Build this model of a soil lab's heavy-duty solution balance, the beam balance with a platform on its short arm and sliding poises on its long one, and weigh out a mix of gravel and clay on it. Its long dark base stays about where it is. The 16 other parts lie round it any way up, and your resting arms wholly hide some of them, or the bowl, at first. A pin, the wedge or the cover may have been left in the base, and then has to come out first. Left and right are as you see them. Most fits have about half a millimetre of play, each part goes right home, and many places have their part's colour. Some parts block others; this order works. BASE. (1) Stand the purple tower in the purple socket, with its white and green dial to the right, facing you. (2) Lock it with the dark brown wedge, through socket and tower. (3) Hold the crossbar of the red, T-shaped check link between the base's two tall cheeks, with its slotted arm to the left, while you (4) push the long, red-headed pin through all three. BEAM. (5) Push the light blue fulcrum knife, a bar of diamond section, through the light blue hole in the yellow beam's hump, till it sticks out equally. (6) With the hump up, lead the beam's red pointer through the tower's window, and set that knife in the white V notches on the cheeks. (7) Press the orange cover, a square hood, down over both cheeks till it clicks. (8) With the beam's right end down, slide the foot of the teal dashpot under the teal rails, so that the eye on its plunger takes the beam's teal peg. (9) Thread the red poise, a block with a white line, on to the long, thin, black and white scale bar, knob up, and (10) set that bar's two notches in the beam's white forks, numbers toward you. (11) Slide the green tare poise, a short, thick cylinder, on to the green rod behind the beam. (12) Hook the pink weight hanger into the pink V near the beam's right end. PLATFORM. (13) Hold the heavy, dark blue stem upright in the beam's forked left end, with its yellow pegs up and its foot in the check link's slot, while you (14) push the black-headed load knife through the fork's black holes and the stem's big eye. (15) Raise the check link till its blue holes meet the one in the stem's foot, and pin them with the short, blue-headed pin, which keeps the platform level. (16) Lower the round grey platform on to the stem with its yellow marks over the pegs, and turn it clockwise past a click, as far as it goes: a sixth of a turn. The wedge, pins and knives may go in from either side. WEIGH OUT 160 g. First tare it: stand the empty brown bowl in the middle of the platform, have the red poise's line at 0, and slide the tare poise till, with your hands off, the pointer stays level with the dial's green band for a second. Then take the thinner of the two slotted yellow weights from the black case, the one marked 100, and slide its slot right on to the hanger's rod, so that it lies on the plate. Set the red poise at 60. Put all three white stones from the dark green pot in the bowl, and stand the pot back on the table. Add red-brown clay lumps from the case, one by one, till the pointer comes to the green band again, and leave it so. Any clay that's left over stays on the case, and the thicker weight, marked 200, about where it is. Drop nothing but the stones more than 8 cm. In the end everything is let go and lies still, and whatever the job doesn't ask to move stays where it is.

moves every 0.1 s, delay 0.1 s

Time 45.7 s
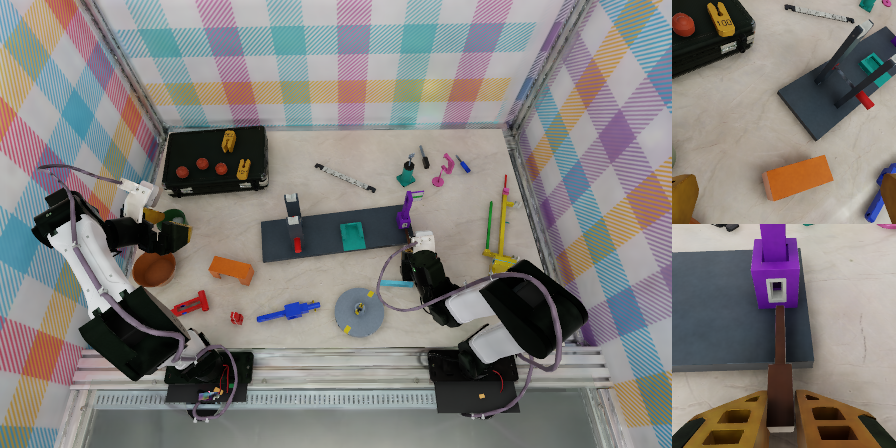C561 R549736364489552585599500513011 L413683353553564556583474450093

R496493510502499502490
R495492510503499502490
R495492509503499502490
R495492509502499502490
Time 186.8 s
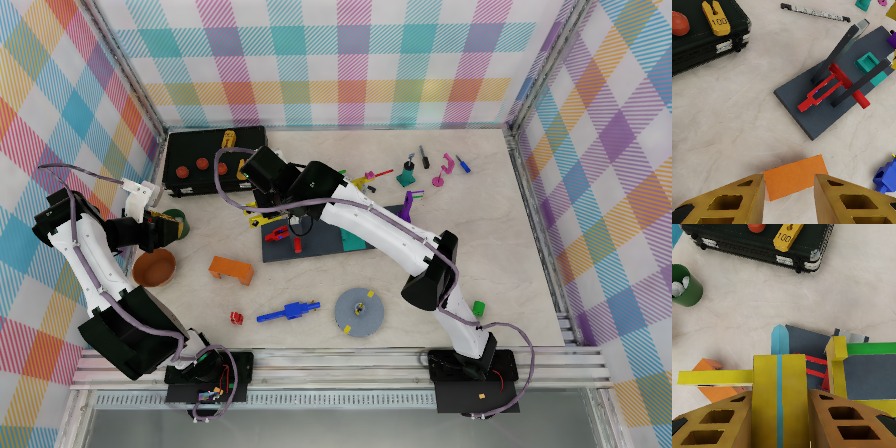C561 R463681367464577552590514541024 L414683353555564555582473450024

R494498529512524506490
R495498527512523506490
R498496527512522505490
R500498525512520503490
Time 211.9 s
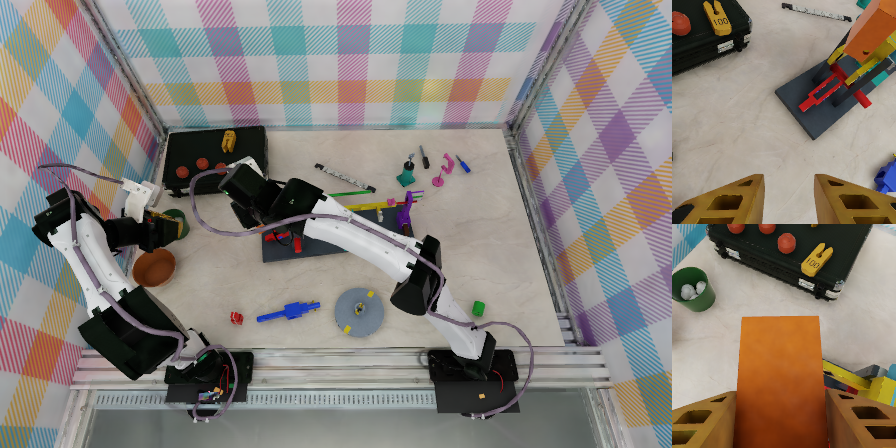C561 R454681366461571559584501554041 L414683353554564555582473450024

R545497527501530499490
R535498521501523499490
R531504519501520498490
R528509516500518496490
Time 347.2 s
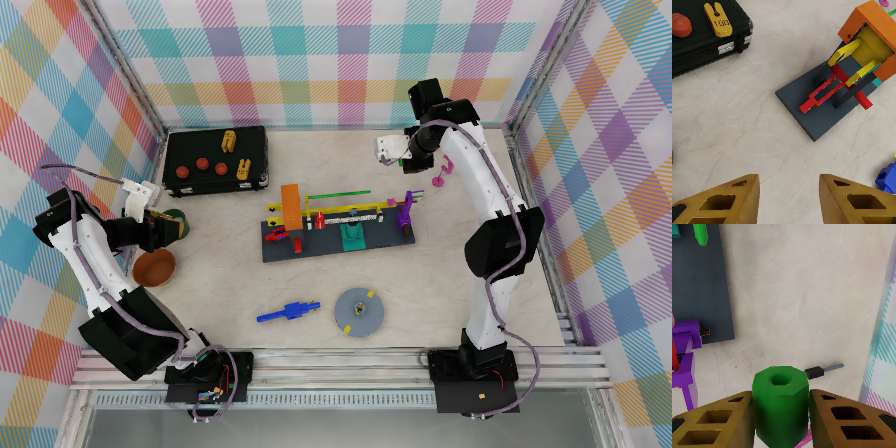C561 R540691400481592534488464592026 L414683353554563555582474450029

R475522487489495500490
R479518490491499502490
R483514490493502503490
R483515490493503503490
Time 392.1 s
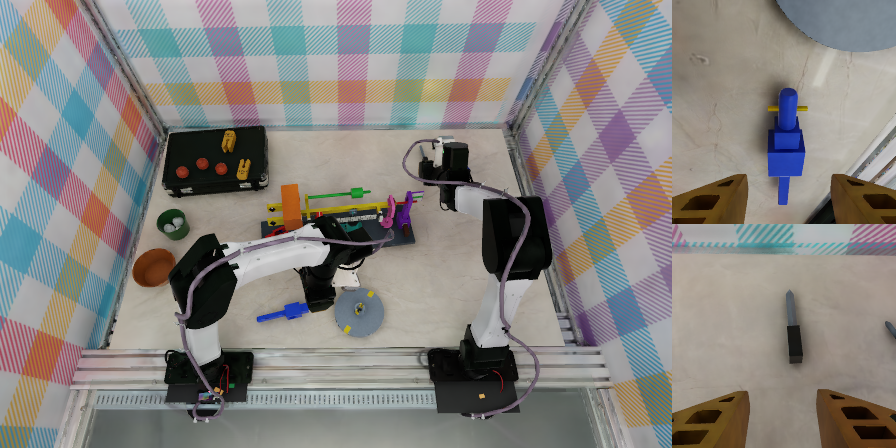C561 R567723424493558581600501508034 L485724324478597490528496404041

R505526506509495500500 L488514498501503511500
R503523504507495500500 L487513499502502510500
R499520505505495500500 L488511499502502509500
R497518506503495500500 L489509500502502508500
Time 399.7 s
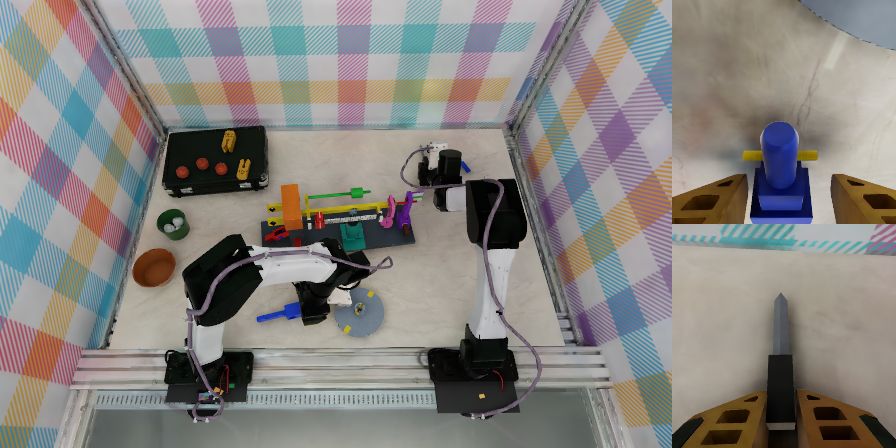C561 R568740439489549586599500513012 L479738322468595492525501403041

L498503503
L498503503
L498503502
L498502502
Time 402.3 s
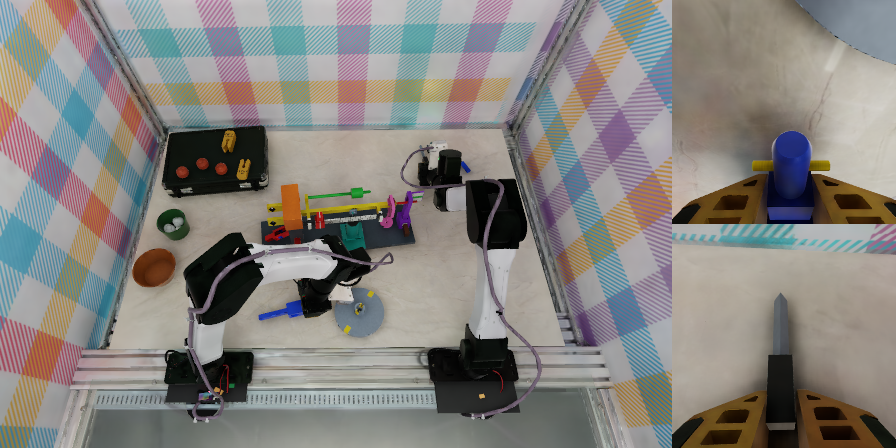C561 R568740439489550586599500513012 L480737324469595492525500403020

R499453497 L487448502500501497490
R497445495 L480441506501501493490
R491440486502497500490 L469435514503503487490
R484439477501495501490 L463435520503506483490
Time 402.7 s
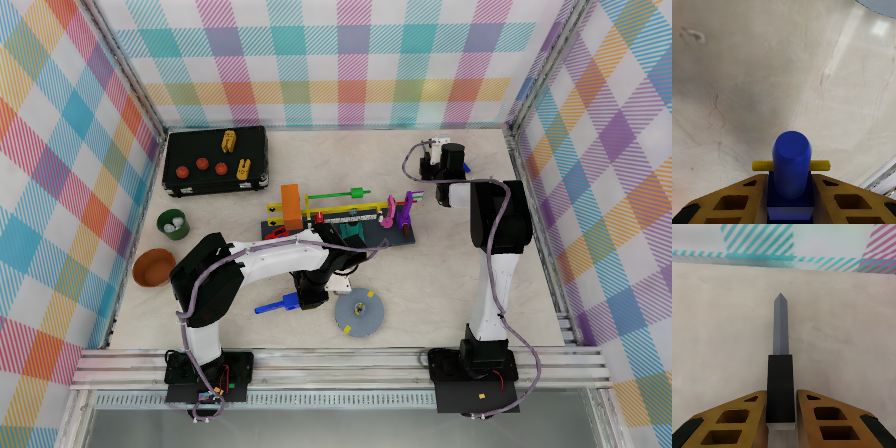C561 R568732438489550586599500513012 L478727327474596494527501404020

R478444467500493501490 L460438522504508480490
R475454458498492500490 L461444521503510479490
R474463455497492500490 L470453518503512478490
R474467455496491500490 L479459517503513476490
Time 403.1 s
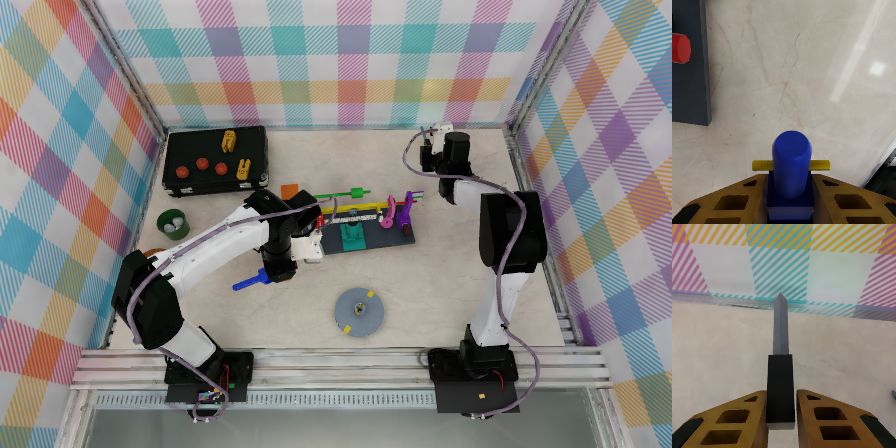C561 R563713432486545588599499516012 L465709337494600500529502404020

R477472459496492501490 L492464517505514473490
R479475462496492501490 L500465518507513470490
R481482464496492500490 L505466519509513469490
R481487465496492500490 L509465522511512467490
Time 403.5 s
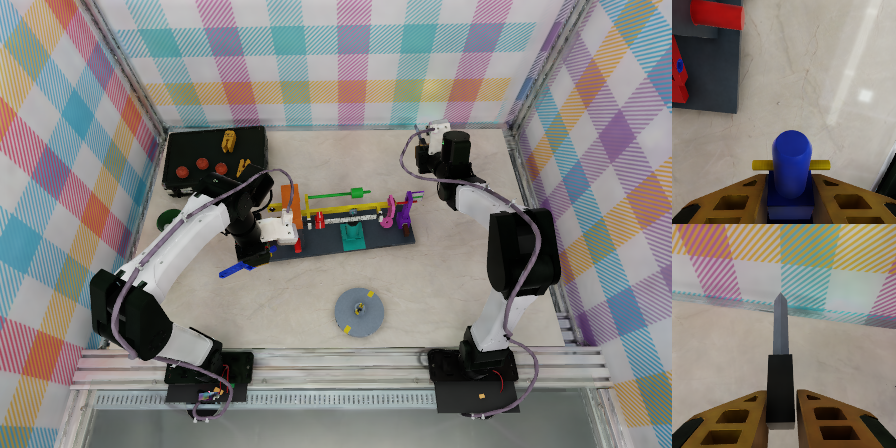C561 R557702423481543588598499521012 L456703343514599499526495404020

R482491466496492500490 L511463526514511466490
R483491468496492500490 L513461528515510465490
R483491468497492501490 L514460530516510465490
R482491467497492501490 L514460531516510465490
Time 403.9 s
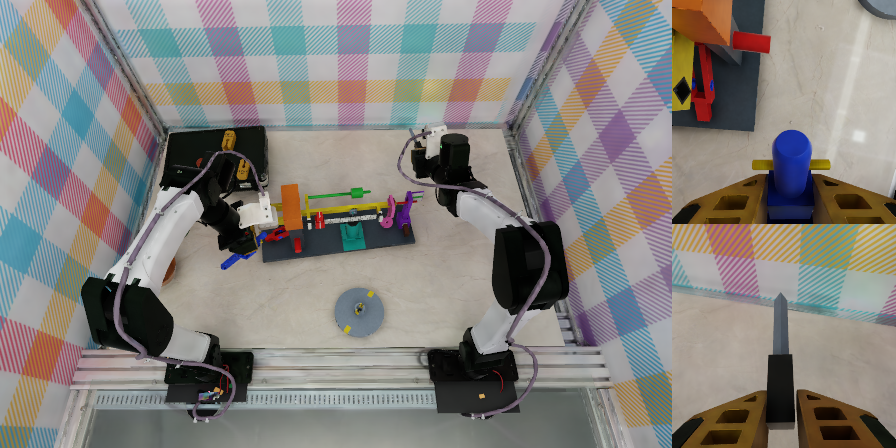C561 R552698416477544587597500526012 L452697350542591502523492403020

R480492464497492500490 L514463531516509466490
R479492462498492500490 L513464530515509466490
R479493461498492500490 L513466529516508465490
R481495461498492500490 L512467529516507465490
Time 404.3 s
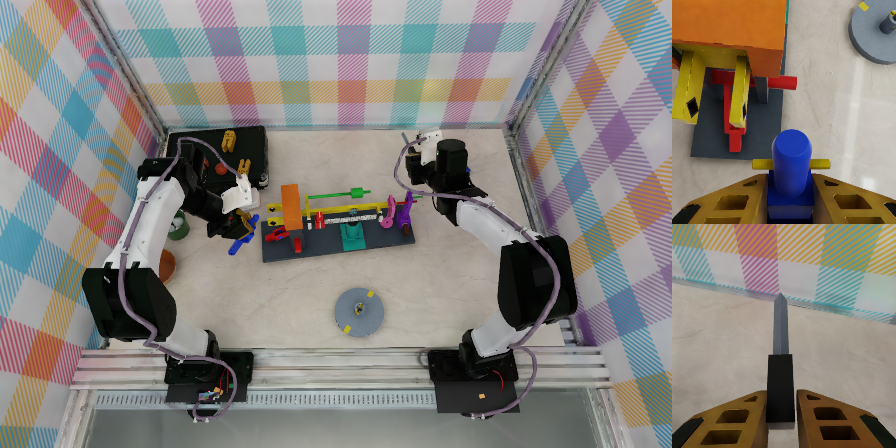C561 R547695409473543586595500531012 L451694358561579506520492402020

R482496461498492500490 L511473526515506465490
R482497461498492500490 L511475527516504464490
R479496458498492500490 L510478528516503464490
R478495456498492500490 L509480528517501464490
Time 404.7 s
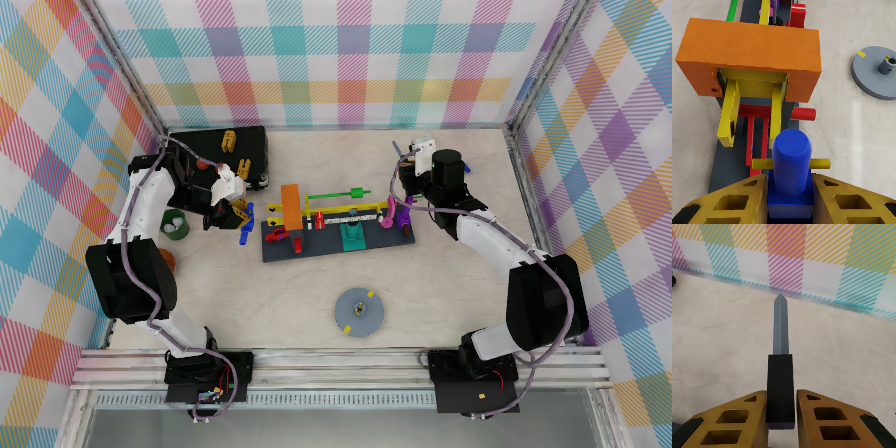C561 R541693400467542584593500537012 L449693365580560508517491402020

R477495453498492500490 L510480520515501472490
R479496452498493501490 L510478512513501479490
R487499462498495500490 L511475506511501485490
R488501462497496500490 L510476505510501487490
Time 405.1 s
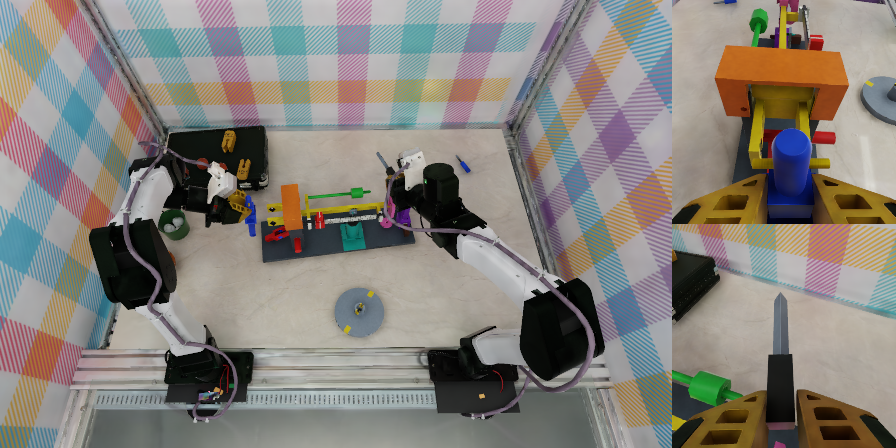C561 R532689388457540581588500547012 L449694370589545511515494401020

R487502461497496499490 L509478504508500488490
R486503460497495499490 L508479504507500489490
R486505458498495499490 L507482503506500490490
R487509458498496499490 L506484503505500492490
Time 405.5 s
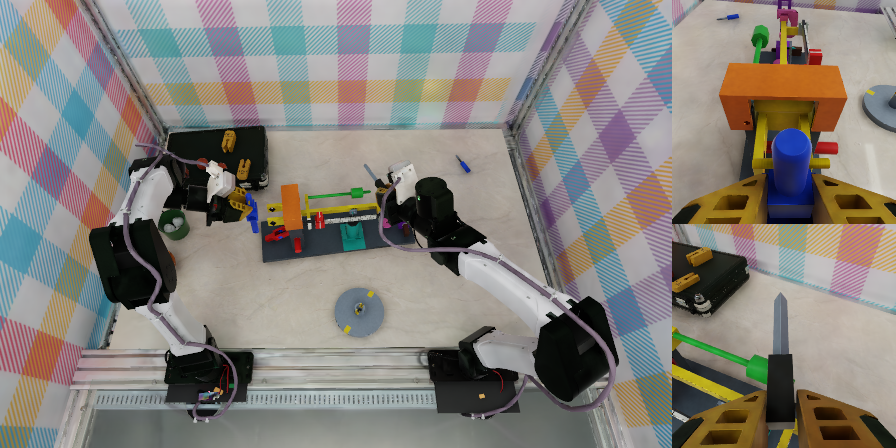C561 R524686376450538578585500553012 L450692370591539512514498401020

R485514456497495499490 L505487502504500494490
R493512468497498498490 L504490501503500496490
R494516471498498499490 L503493501502500498490
R494521470498498499490 L502495500
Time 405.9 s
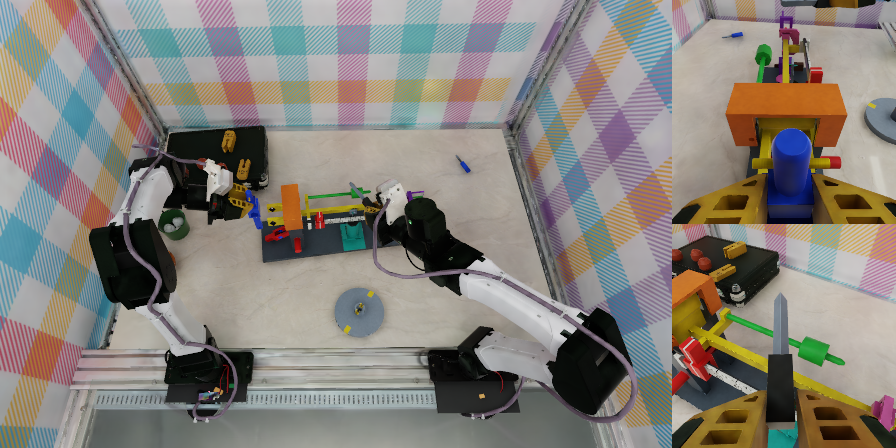C561 R518688366445538575581500559012 L451690371593534514515499401020

R491522468499497499490 L501497500
R489517469501497501490 L500498500
R489511473503498503490 L500498499
R491509476504499504490 L500498499
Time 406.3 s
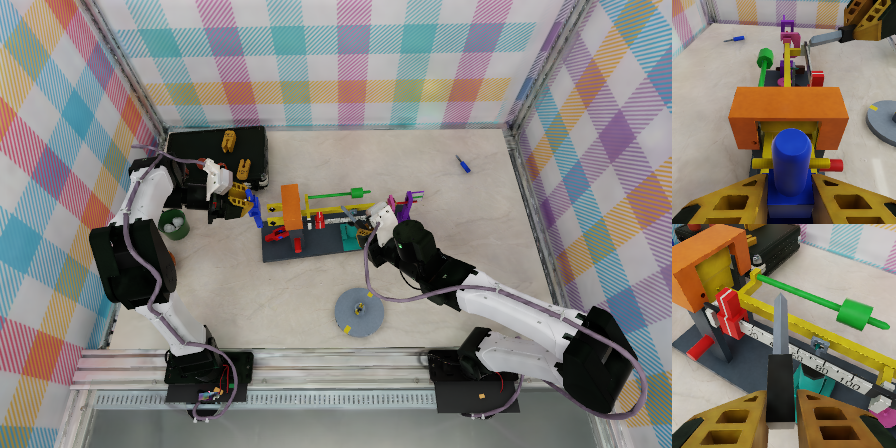C561 R513697356442542570577500564012 L451689371593533514515500401020

R493507480503500504490 L500498499
R495503485503500504490 L500498499
R497501489503501504490
R498501491503501503490
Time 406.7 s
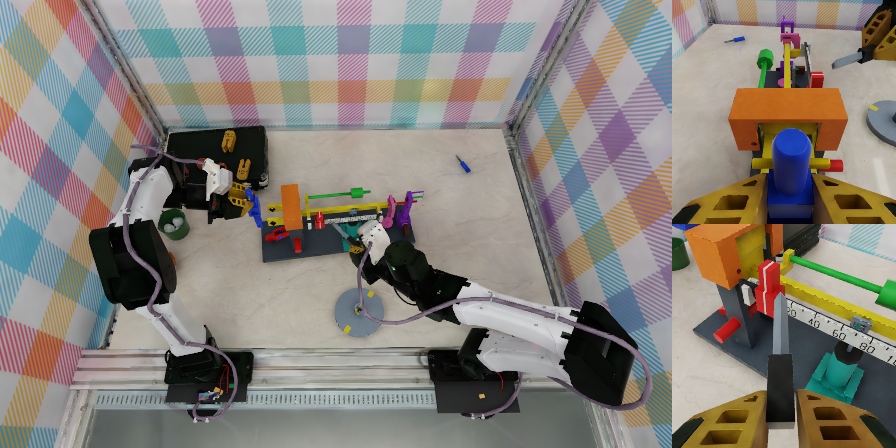C561 R509701349439541568574499567012 L451689371593533514515501401020

R499503492502501502490
R500504492
R500505493501500501490
R501507493
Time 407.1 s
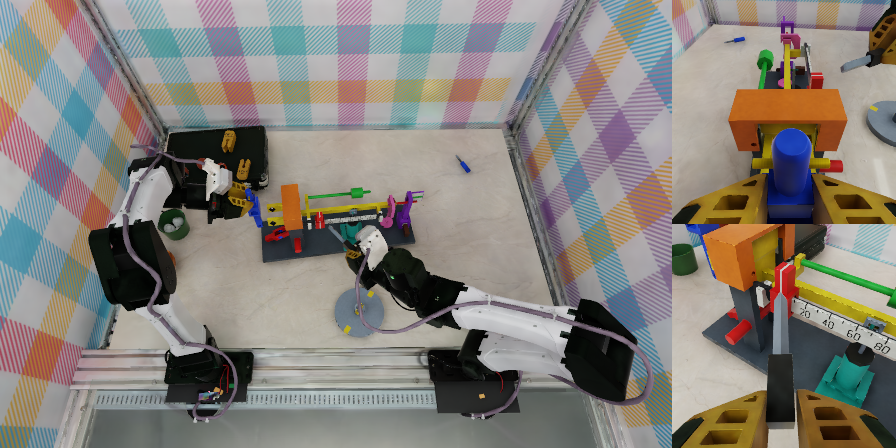C561 R507701346438538569574500567012 L451689371593533514515500401020

R500508493
R501507494
R502506495
R504504498
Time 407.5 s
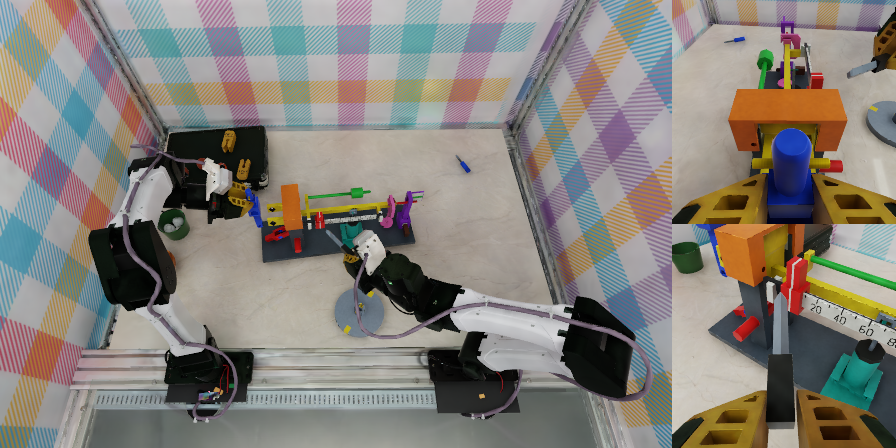C561 R506702345437538568573499568012 L451689371593533514515500401020

R505504498
R504505498
R504505498
R503503498
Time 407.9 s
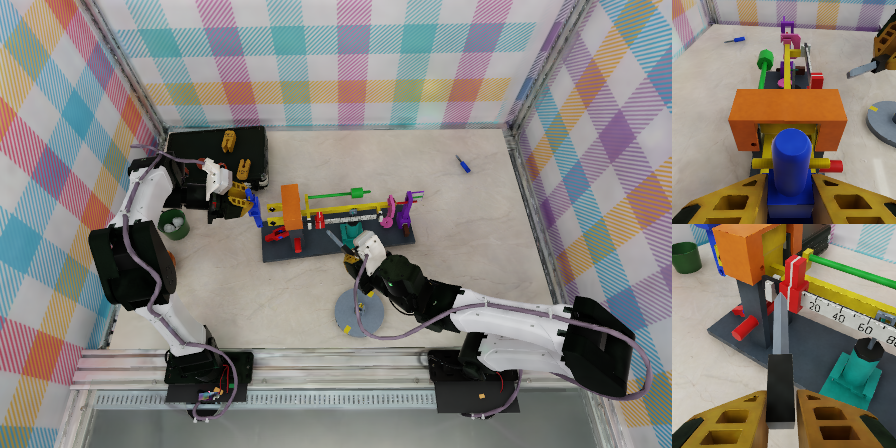C561 R506703344438538569574499567012 L451689371593533514515500401020

R502500499
R501498500
R501497500
R501497500
R501497500
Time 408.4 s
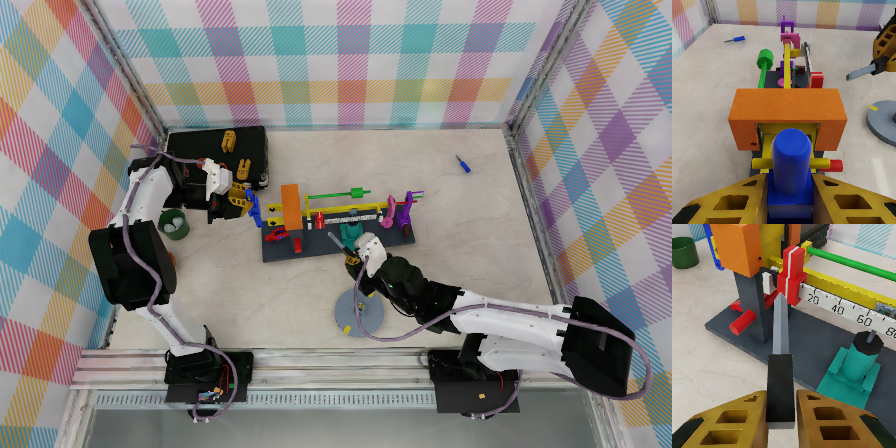C561 R507704344438538569574499567012 L451689371593534514515500401020

hold
hold
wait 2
L503500500
L506501500
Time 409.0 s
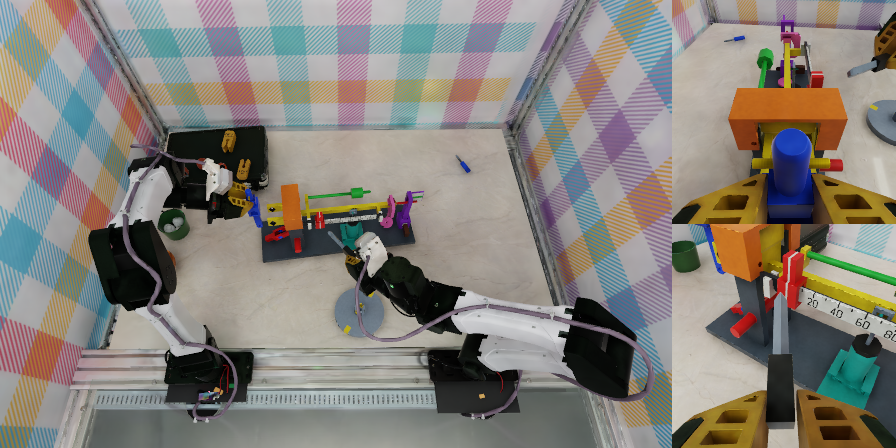C561 R507703344438537569574499567012 L451689371593534514515500401020

L508501501
L509501500
L509503500
L509506499499500499490
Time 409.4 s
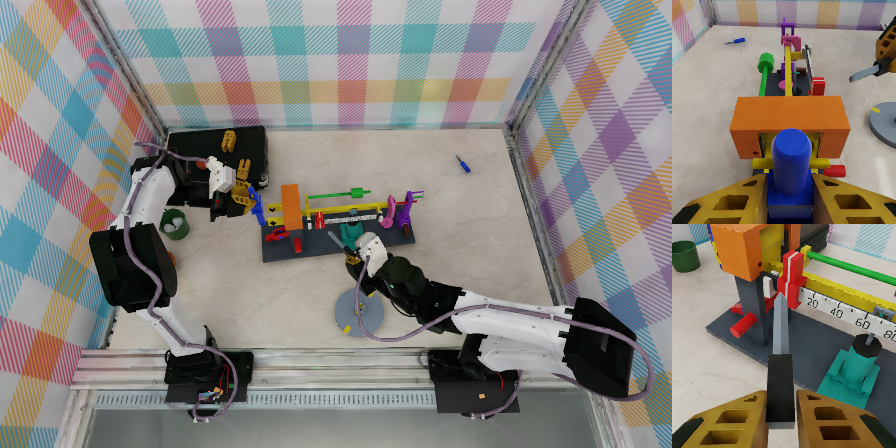C561 R507703344438537569574499567012 L453687372593534514515502401020

L509508499
L509508500
L509507500
L509505500
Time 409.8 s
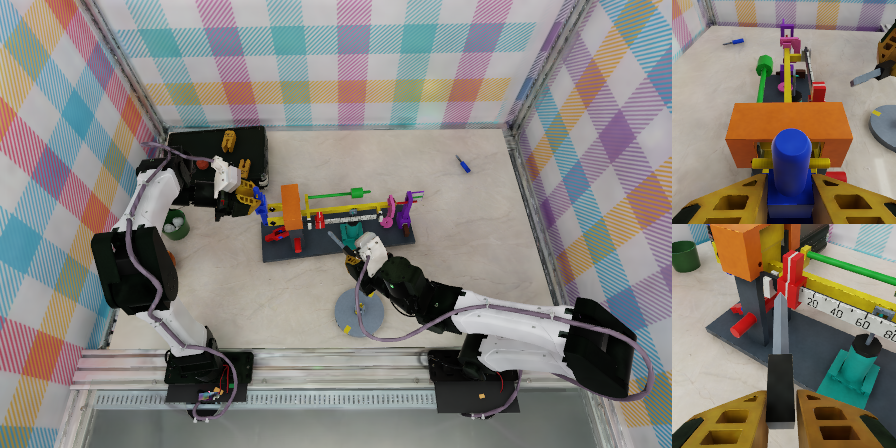C561 R507703344438537569574499567012 L456688372593534514514501401020

L509505500
L509505500499501499490
L509506501
L509507501
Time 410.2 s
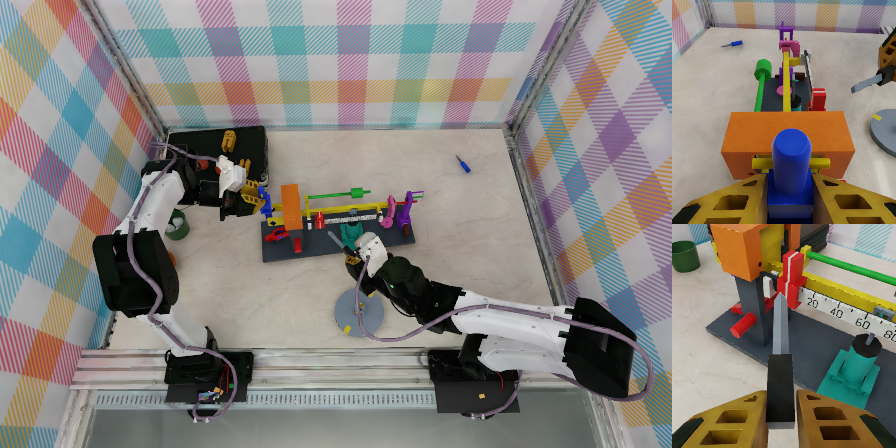C561 R507703344438537569574499567012 L459688372593534513514501401020

L507507501
L504507500
L502507500
L501506499
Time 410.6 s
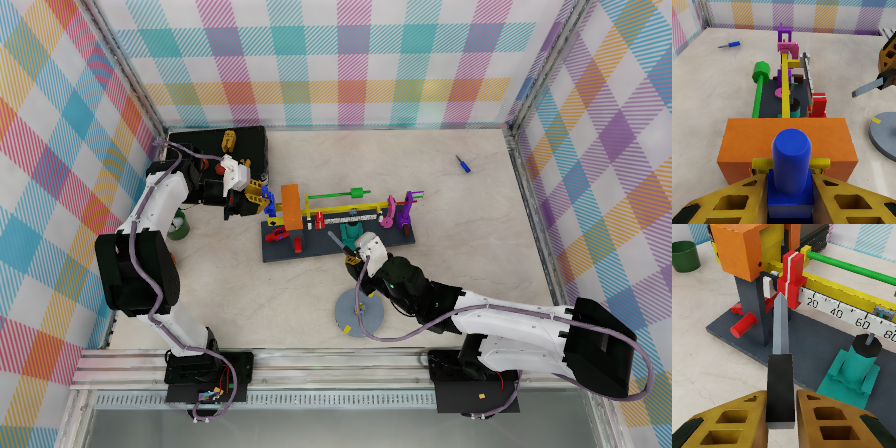C561 R507703344438537569574499567012 L460688372593534513513499401020

L501506499
L501506498
L501504499
L501502499
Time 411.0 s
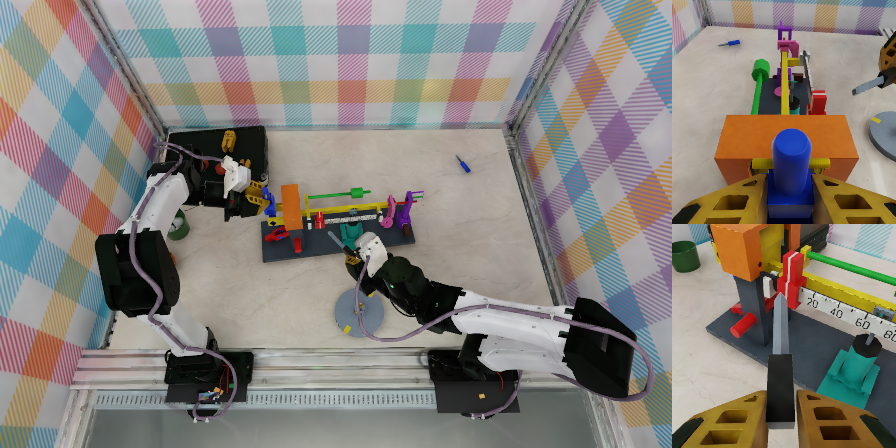C561 R507703344438537569574499567012 L460689372593534513514499401020

hold
hold
hold
hold
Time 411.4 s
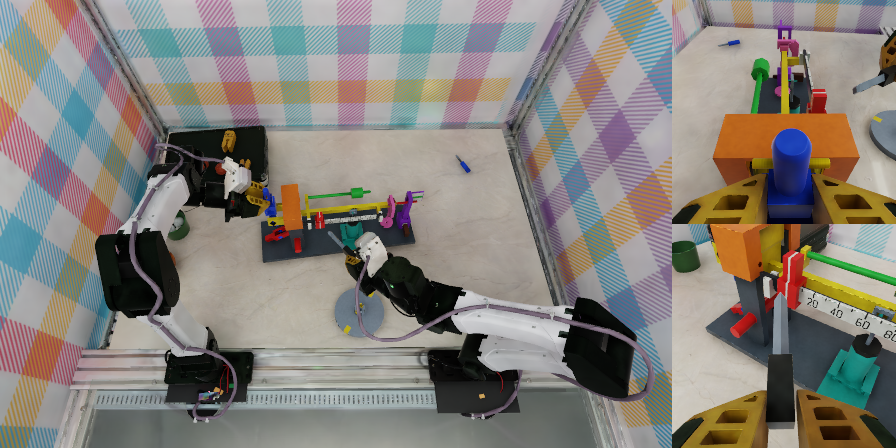C561 R507703344438537569574499567012 L461690372593534513514500401020

hold
L500502500
L500505500
L500507501
L499509501
L499506502
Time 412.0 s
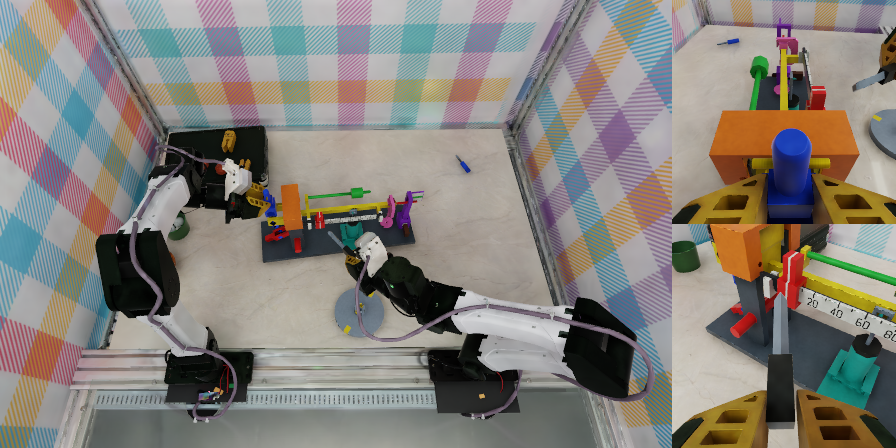C561 R507703344438537569574499567012 L461691372593534513514499401020

L499504502
L499503502
L499503502
L499503502
L499503502
L500503502
L500503501
L500503501
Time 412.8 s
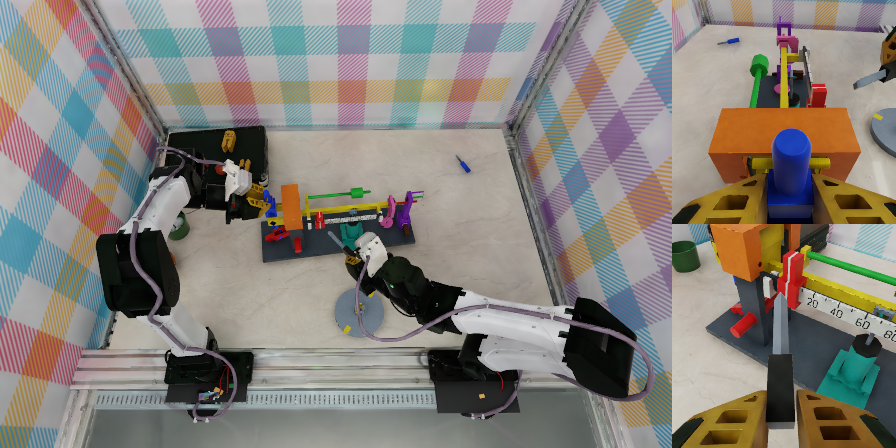C561 R507703344438537569574499567012 L461691372593534513514500401020

L500503501
L500503501
L500503501
L500502500
hold
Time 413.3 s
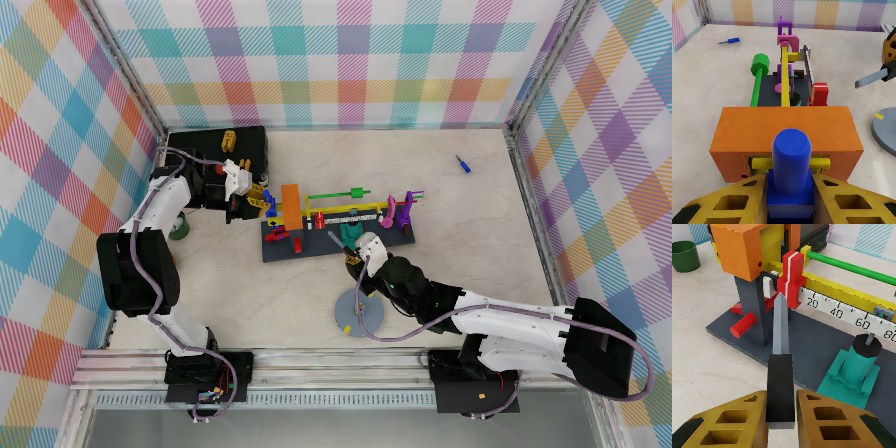C561 R507703344438537569574499567012 L461692372593534513514500401020

hold
hold
L500501500500499499490
L500502500
L500502500
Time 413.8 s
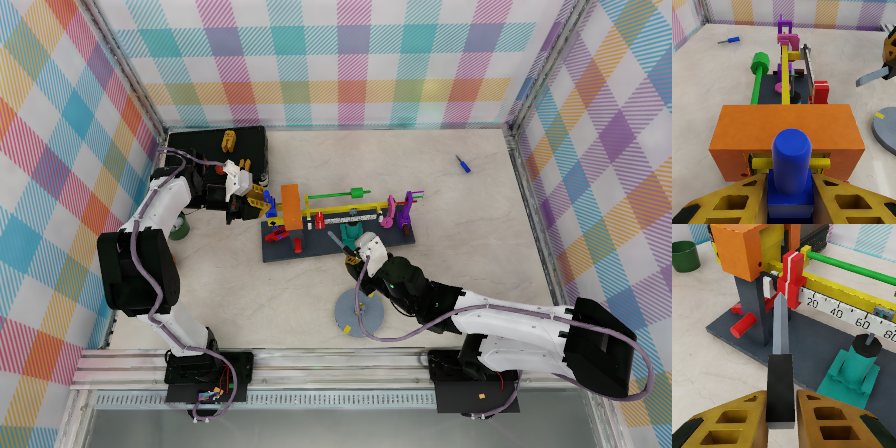C561 R507703344438537569574499567012 L461693372593534513514500401020

L500499501
L500499500
L500499500
hold
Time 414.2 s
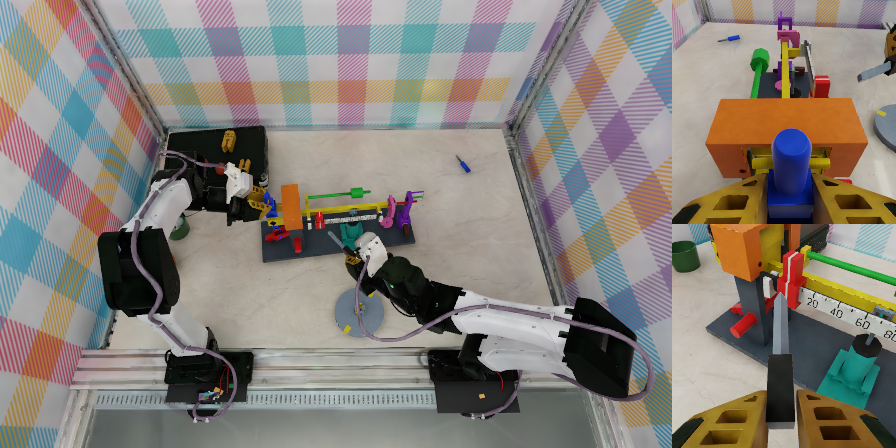C561 R507703344438537569574499567012 L461694372593534513514500401020

L500498500
L500497500
L500497500
L500497500
L500497500
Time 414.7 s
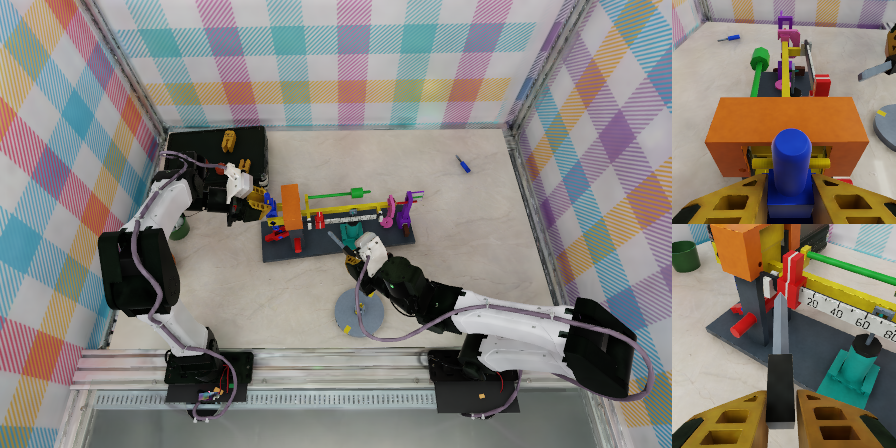C561 R507703344438537569574499567012 L461694372593534513514500401020

L500497500
L500497500
L500498500
L500498500
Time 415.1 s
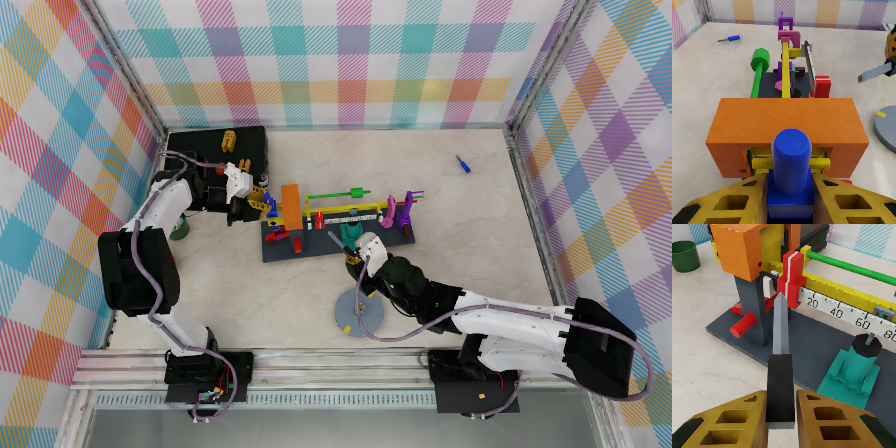C561 R507703344438537569574499567012 L461694372593533513514500401020

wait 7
L501501500
L501502500
L500505500
L500508500
L500510500
L500512499
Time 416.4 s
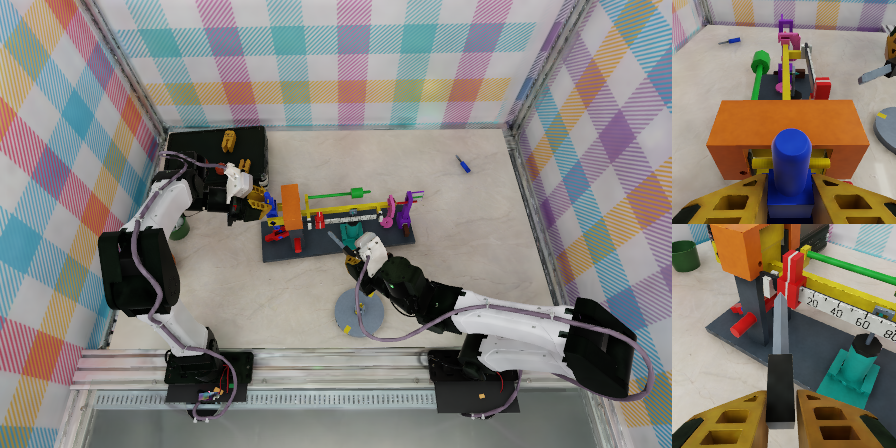C561 R507703344438537569574499567012 L461694372594532513514500401020

L500513500
L500514500
L500515500
L500515500
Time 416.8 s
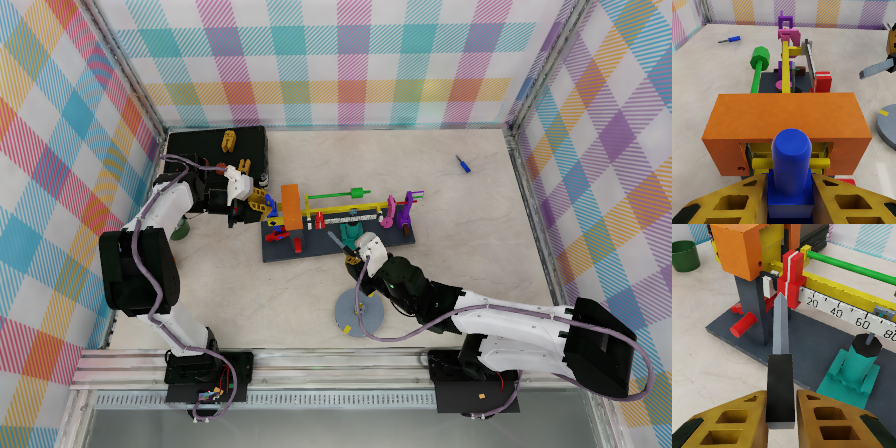C561 R507703344438537569574499567012 L461696372594532514514501401020

L499513501
L500511501
L500510501
L500511500
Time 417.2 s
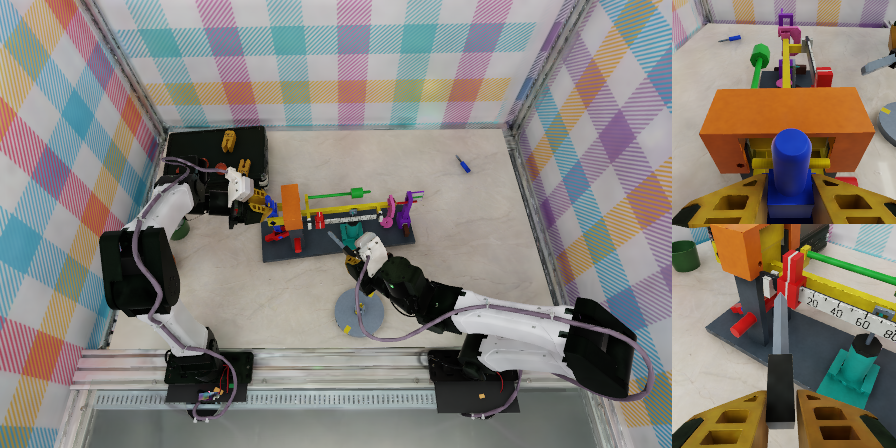C561 R507703344438537569574499567012 L461697372594532514514502401020

L499511500
L500510500
L500509500
L500506500
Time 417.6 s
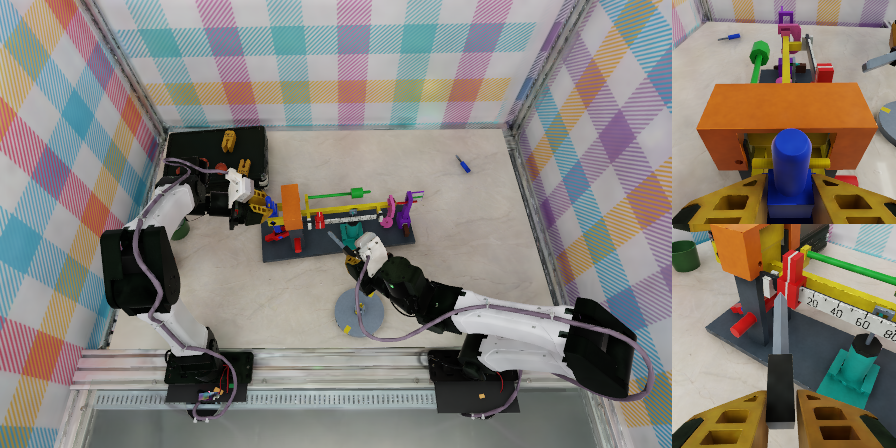C561 R507703344438537569574499567012 L461698372594532514514501401020

L499503500
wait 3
L499502500
L499503500500501501490
L499503500
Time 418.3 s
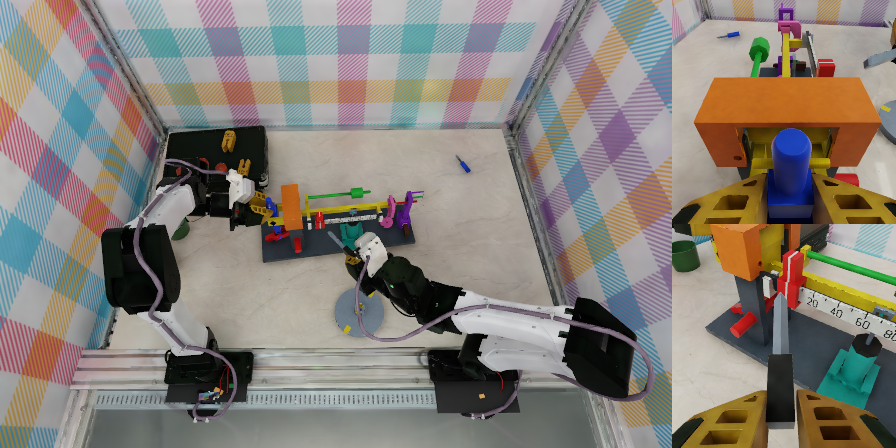C561 R507703344438537569574499567012 L461699372594532513514500401020

hold
hold
L500497500
L500497500
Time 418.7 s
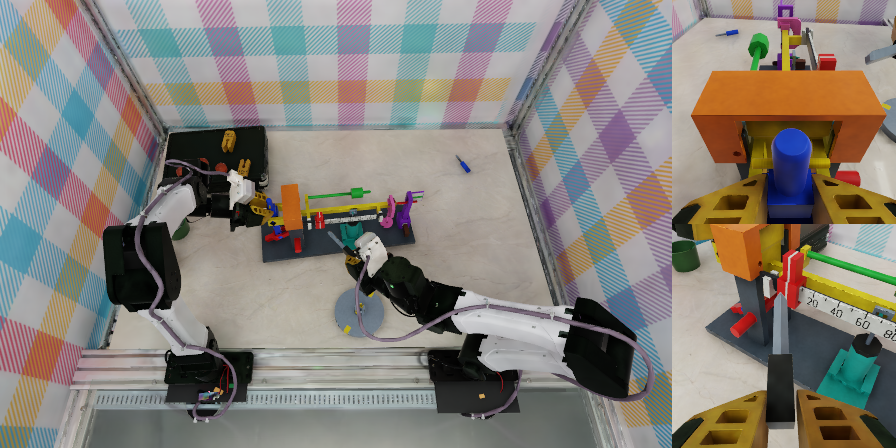C561 R507703344438537569574499567012 L461700372594532513514500401020

L499497500
L499497500
L499498500
hold
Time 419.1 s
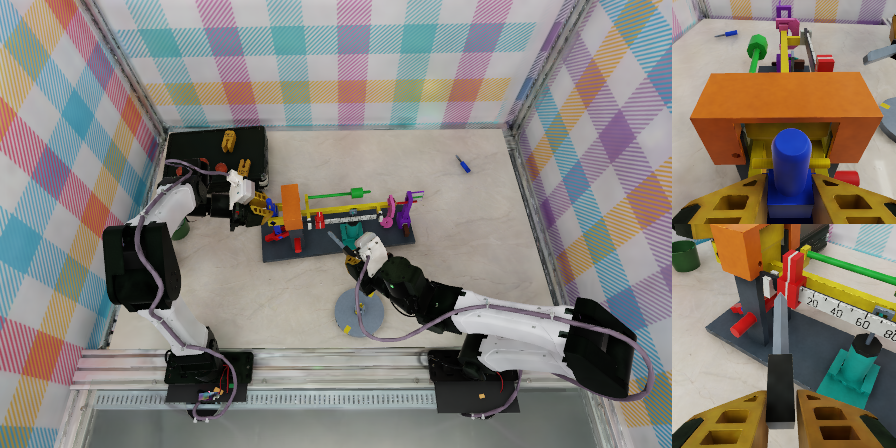C561 R507703344438537569574499567012 L461700372594533513513500401020

hold
hold
hold
hold
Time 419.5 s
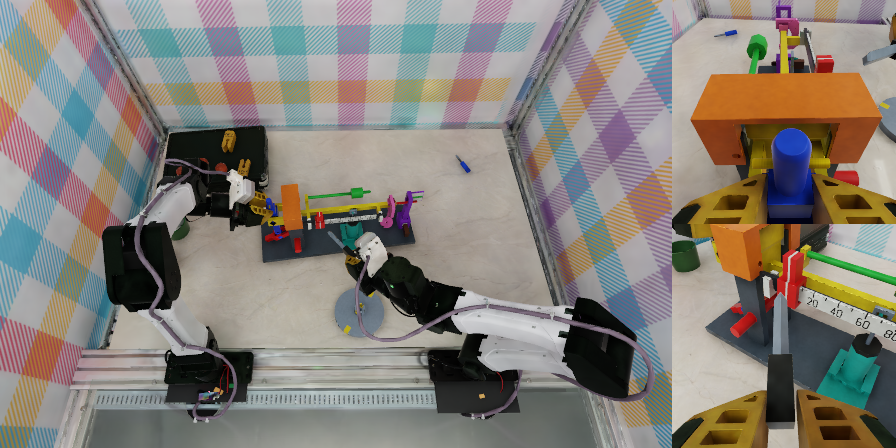C561 R507703344438537569574499567012 L461700372594533512513500401020

R492493495495500497490
R484485490490501493490
R474473486485503490490
R471467485482505487490
R476477484478507482490
